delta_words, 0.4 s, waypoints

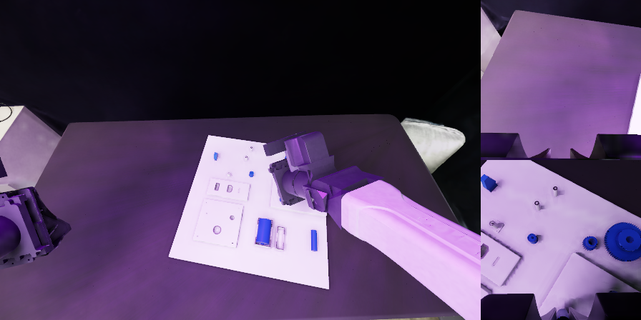R 113 504 205, -21 84 50, 93 0 38, 14. L -323 372 80, -15 75 64, 97 0 23, 24. Camera 554, 0 85 52, 100 0 0

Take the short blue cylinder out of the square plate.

R right 4 down 3 near 8 tipaway 6 tipleft 2 close 14 L right 0 tipaway 0 open 1
